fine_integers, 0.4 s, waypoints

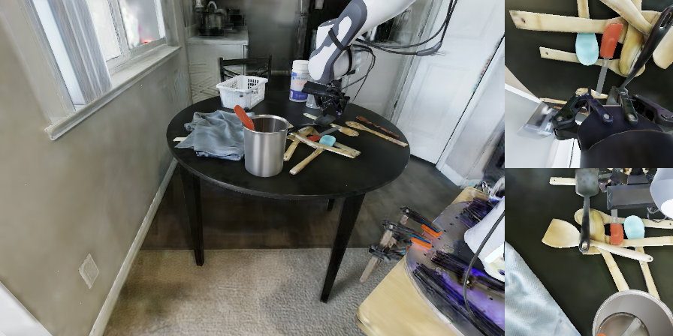R 612 -173 97, 1 -32 -95, 99 14 -4, 52. Camera 68 655 456, 65 -52 -55, -61 -79 2
61220,-17341,9728,18887,22006,-3580,5223

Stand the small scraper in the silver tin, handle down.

61945,-17521,7879,19189,21005,-3848,5206
